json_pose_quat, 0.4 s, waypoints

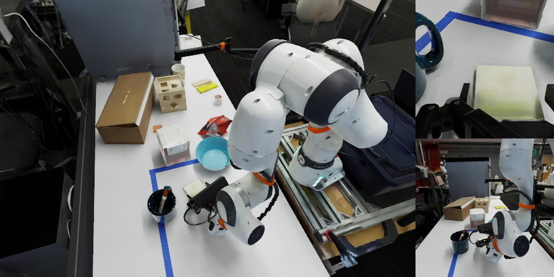R 449 -65 22, 33 -80 -50, -92 -38 0, 88. Camera 529 366 871, -18 -62 -76, -96 28 0
{"arm": {"position": [0.449, -0.065, 0.022], "rotation": [0.278, 0.721, -0.480, 0.415], "gripper": 0.088}}

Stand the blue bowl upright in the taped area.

{"arm": {"position": [0.429, -0.022, 0.086], "rotation": [0.301, 0.739, -0.504, 0.329], "gripper": 0.049}}
